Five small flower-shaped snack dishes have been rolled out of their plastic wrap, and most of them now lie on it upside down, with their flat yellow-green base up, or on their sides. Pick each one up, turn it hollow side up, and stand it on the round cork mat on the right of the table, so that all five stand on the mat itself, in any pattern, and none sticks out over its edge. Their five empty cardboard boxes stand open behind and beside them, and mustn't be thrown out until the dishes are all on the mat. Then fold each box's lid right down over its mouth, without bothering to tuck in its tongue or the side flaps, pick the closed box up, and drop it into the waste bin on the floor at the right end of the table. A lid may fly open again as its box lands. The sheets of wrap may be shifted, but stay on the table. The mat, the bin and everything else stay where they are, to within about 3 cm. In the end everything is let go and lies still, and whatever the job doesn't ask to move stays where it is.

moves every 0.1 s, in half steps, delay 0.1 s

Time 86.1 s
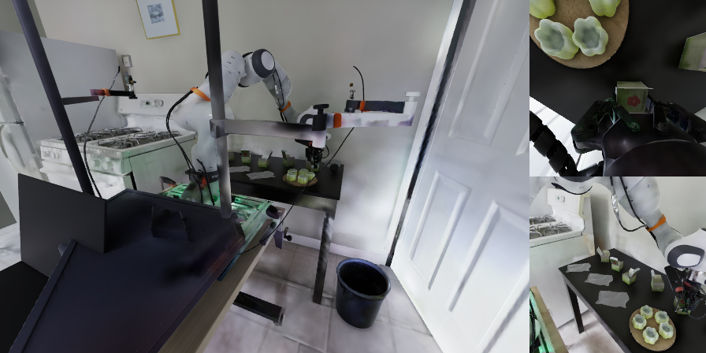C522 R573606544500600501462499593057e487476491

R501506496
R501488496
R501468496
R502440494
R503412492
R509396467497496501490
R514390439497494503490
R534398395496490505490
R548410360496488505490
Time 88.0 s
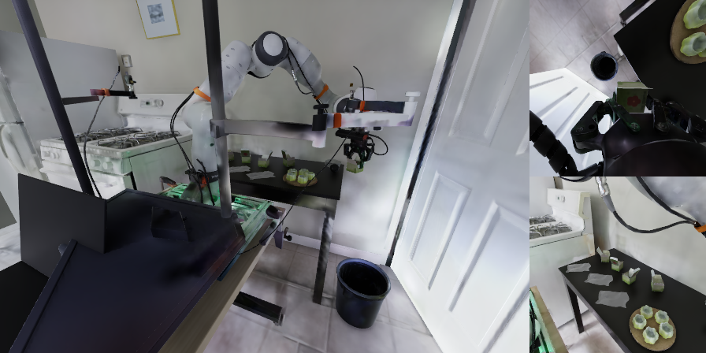C522 R611584482503600502446500584057e501469467

R581516369498486506490
R576518384498488506490e563572458
R559512421498492506490
R544504452500494506490
R525496481
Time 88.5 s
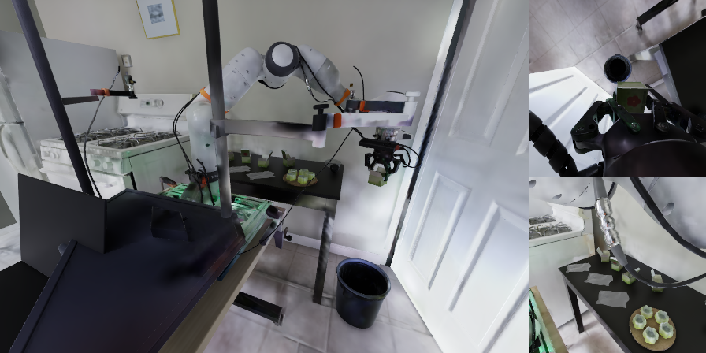C522 R626589453502600501440501580057e513479456

R513488500
R504482508501500504522
R497480508501500504522
R494480504501500504522
R495482502499500502515
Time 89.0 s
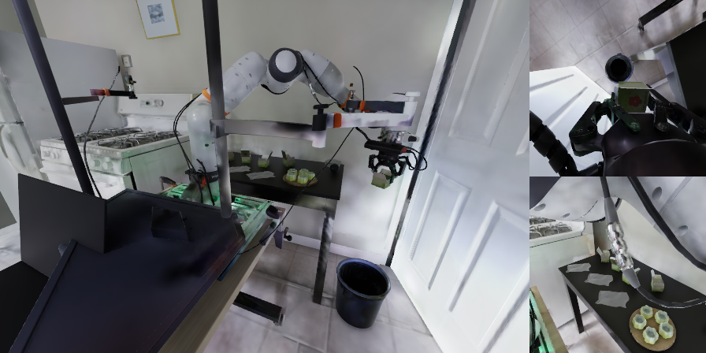C522 R629590452501600501439500579068e516483455

R496488501499502502507
R494494500
R494496500
R496498501
R495498502
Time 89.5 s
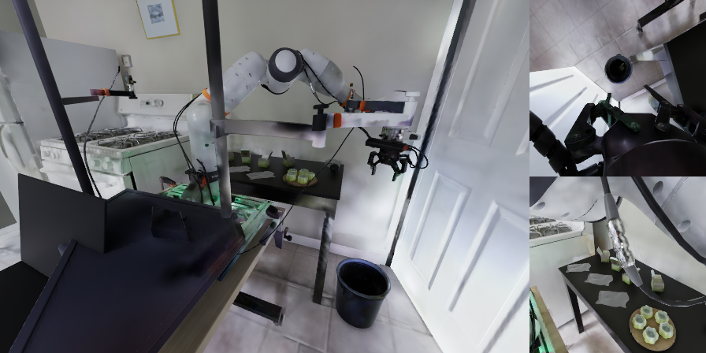C522 R629588452500600501439499579079e516483455

R495500502
R496500501
R496500499
R496500499
R496500499
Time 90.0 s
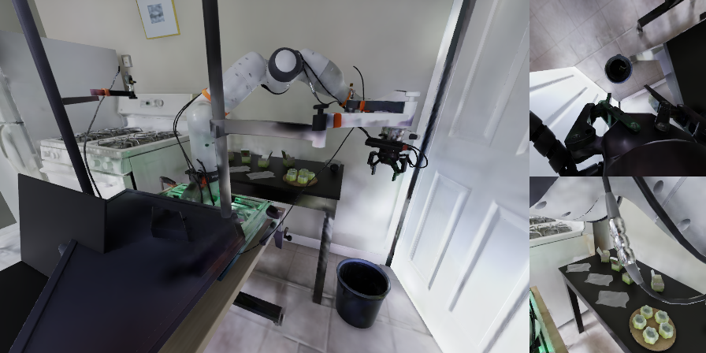C522 R629588452500600501439500579079e516483455

R496500499
R496500499
hold
hold
hold
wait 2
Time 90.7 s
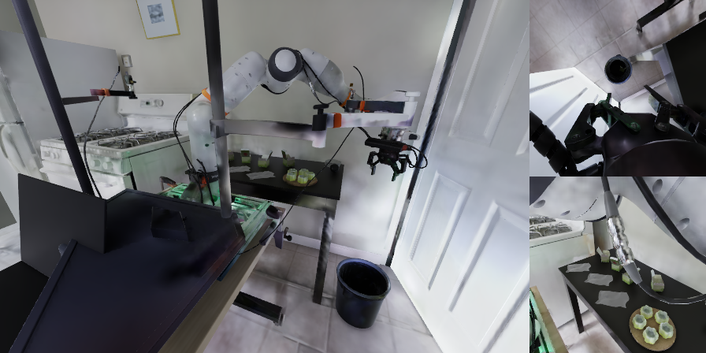C522 R629588452500600501440499580079e515483455

hold
hold
hold
R487500514500498500460
R473498529500496500460
R444494559499490497460
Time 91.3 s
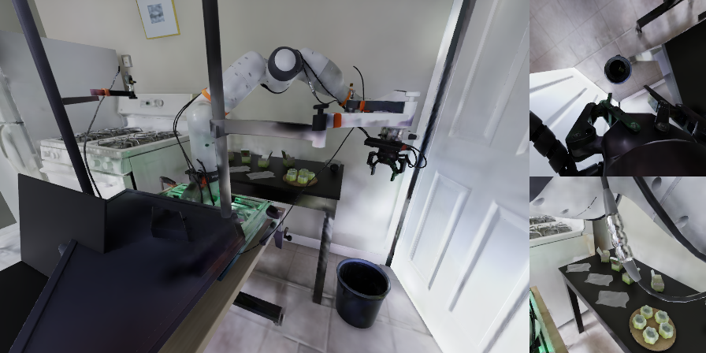C522 R628588452499600501440499580076e515483455

R421490583499482497460
R391484608499470497460
R370480620499458497460
R355478626499450497460
R349476626499444496468
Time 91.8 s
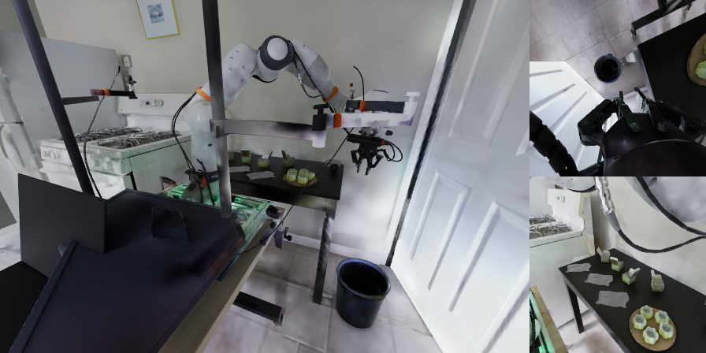C522 R612587472498600501429498571028e505471463

R350476624499440496477
R353474621499436496485
R357474620500436494494
R364474620500434494500
R368476620500434494500
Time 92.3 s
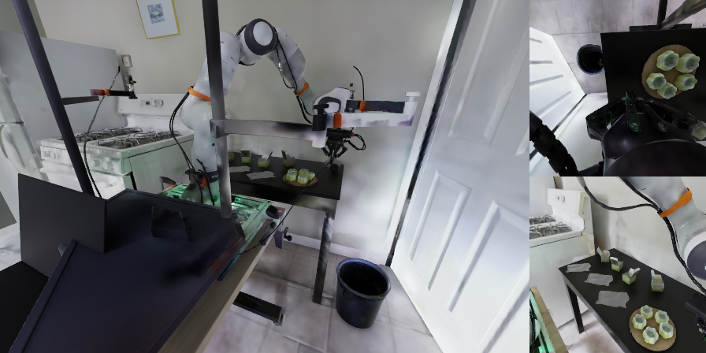C522 R584584499497600500409497540000e489458467

R372476621500434494500
R376476620502434494500
R379476623503436492500
R383476625503438492500
R385476625503438492500
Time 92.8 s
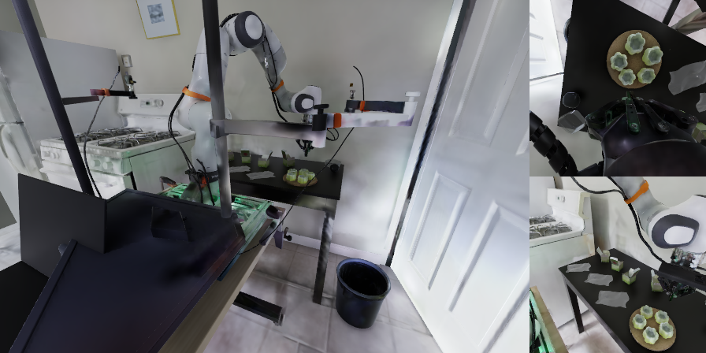C522 R555581525497600500400497502000e476451468

R386476628503442492500
R389478631503444492500
R401480620502454494500
R415482612500464494500
R445484585500476494500
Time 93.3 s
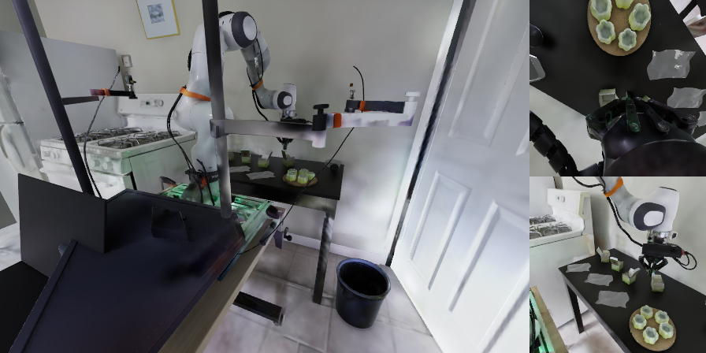C522 R528578550497600500405498468000e468449470

R472484569500486494500
R500488542499494496500
R518490527
R526494517
R526494515
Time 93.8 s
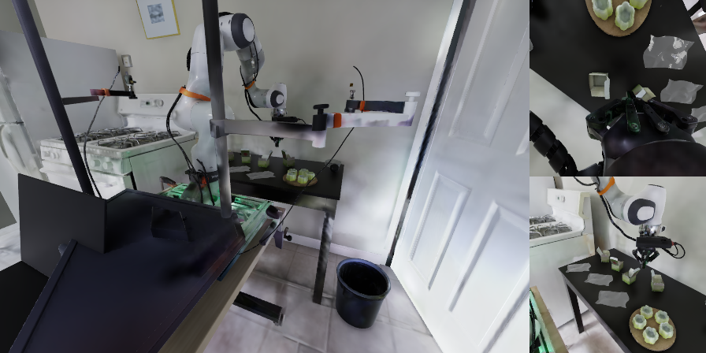C522 R519577558498600501408499460000e466449472

R525496515
R525496515
R523498512
R518502510
R513504506
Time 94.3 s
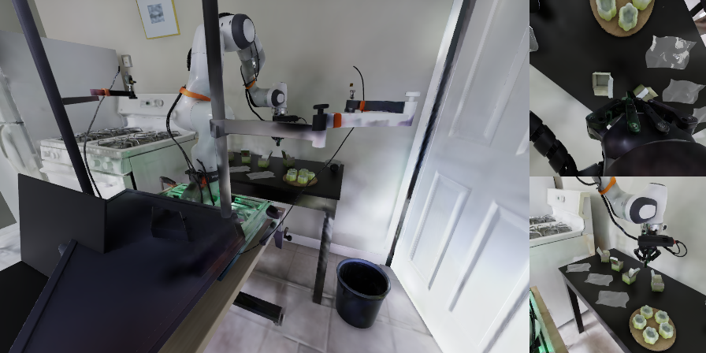C522 R521576559500600501408500460000e466449472

R505504504
hold
R496498501
R494496498
R494496498
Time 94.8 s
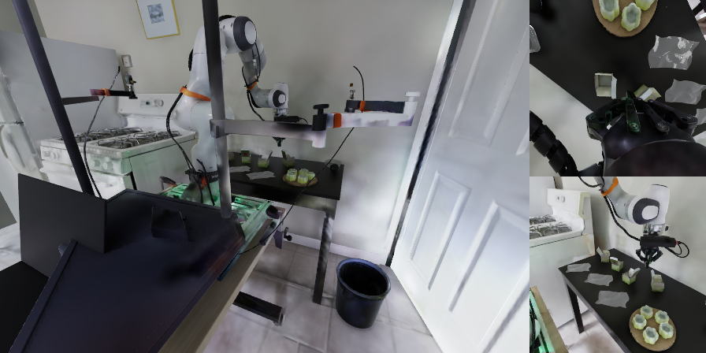C522 R523577560500600500408500461000e467451474

R497496497
R497496497
R499496496
R499496496
R497496497
R497496497
R497498497
R497498497
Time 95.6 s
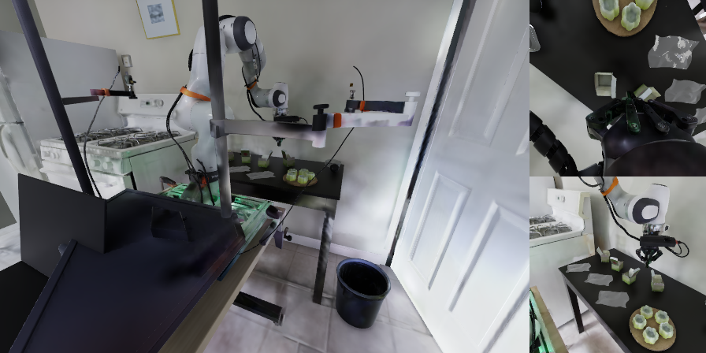C522 R523576560500600500408500461000e467450474

R498500495
R498502495
R498502495
hold
hold
hold
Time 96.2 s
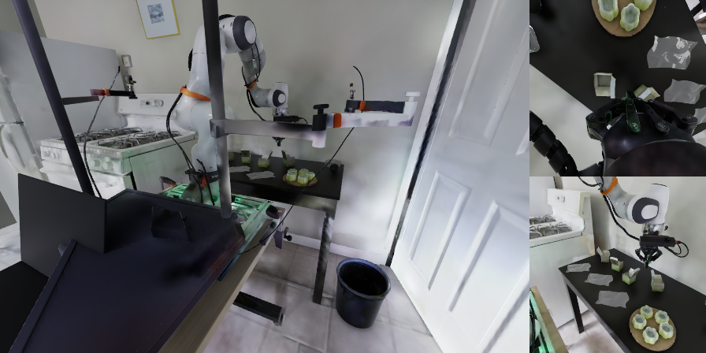C522 R522576560500600500408500461000e467450473

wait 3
R503520503
R503540503
R506568506
R511592512503502499500
R528584522
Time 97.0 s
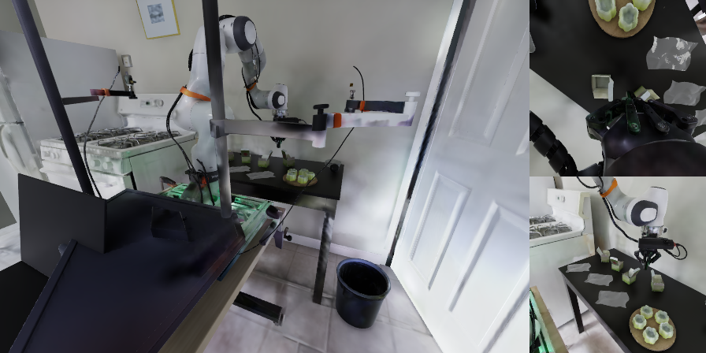C522 R522579558499600499408499461000e467450474

R543566530
R568538542
R589514556
R599522562
R598540559
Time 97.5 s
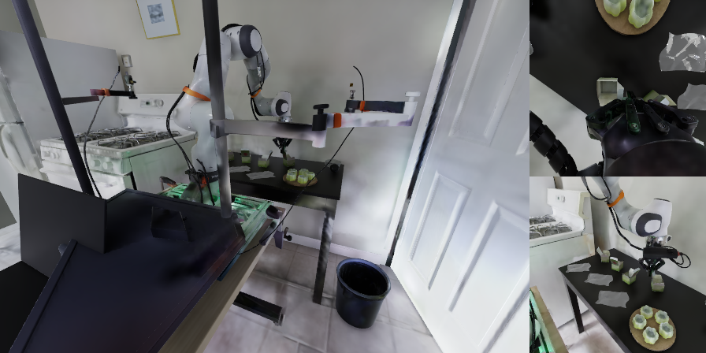C522 R530588561501600500407501462000e473456480

R576564549
R553580542
R531576534
R517562529
R514546528
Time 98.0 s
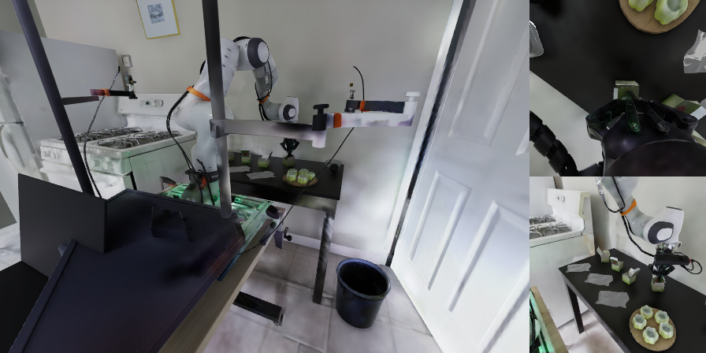C522 R540596565501600499407501463000e480464486

R512536527
R511526525
R511520525
R504504520
R496488518
